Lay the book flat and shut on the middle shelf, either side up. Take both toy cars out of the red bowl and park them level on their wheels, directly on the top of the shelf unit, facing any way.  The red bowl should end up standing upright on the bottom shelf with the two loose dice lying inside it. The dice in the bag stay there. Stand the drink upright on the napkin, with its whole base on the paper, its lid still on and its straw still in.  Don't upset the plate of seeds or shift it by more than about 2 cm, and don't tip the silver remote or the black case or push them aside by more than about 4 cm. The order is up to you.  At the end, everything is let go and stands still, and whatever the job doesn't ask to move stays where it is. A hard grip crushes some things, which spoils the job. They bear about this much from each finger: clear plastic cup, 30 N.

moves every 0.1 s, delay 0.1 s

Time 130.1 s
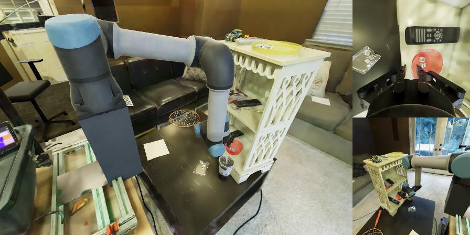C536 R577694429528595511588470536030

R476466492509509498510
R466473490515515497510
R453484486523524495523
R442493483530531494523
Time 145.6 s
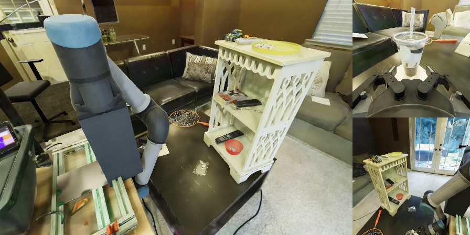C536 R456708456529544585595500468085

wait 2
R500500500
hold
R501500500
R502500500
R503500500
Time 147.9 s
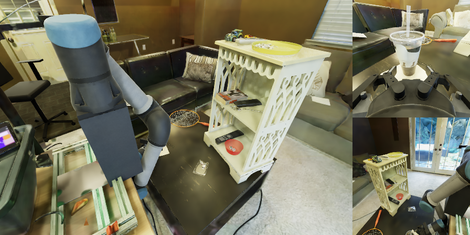C536 R458709455529544585595500468085

R499501501
R499501502
R499501503
R500500504
R501500505
R503499506
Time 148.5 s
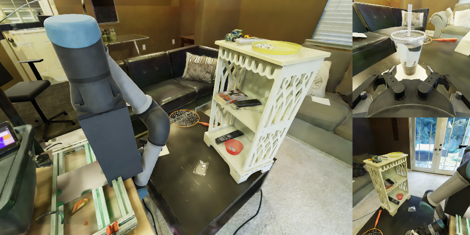C536 R457709455528545585595500468085

R504499507
R506498508
R507498509
R508497509
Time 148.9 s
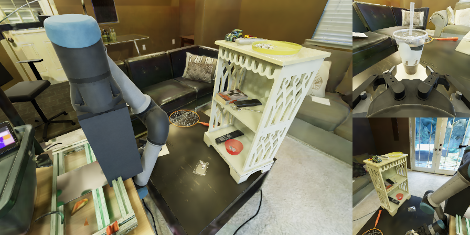C536 R455710455528545585595501468085

R509497510
R510497511
R510496510
R511496510
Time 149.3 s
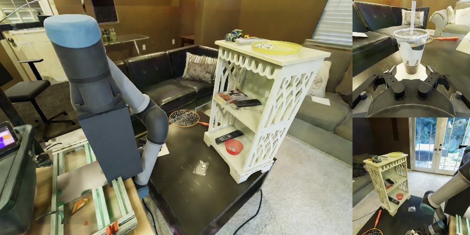C536 R455710455528545585595501468085

R511496509
R511496509
R511496508
R510496508
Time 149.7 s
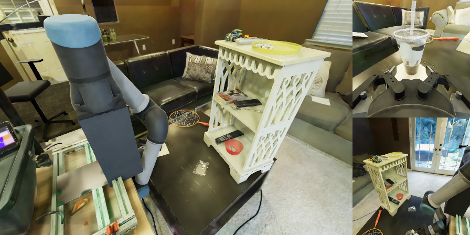C536 R455710456528545585595501468085

R508497506
R505498504
R502499501
hold
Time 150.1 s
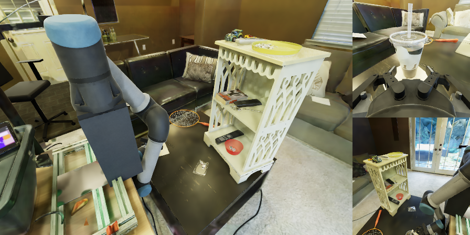C536 R458709458528544585595500468085

R498501498
R497501498
R497501498
R497501498
R497501498
R497501498
R497501498
R497501498
R497501498
R497501498
R498501499
hold
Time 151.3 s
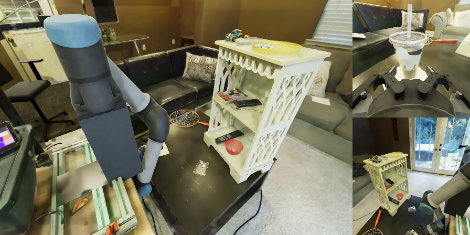C536 R458709458529544585595500468085

hold
hold
hold
hold
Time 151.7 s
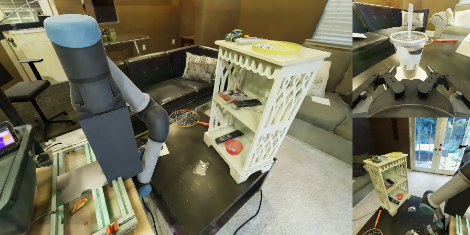C536 R458709458528544585595500468085

hold
hold
hold
hold
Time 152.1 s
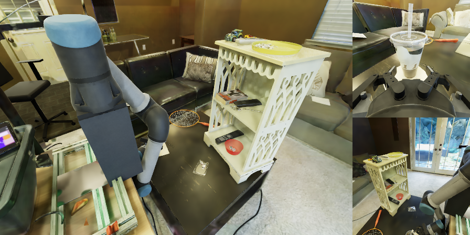C536 R458709458528544585595500468085

hold
hold
hold
hold
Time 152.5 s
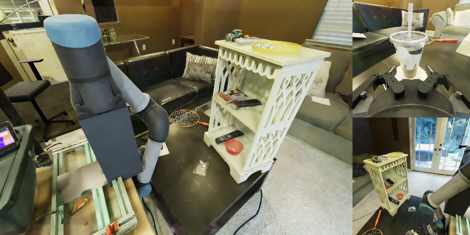C536 R458709458528544585595500468085

done
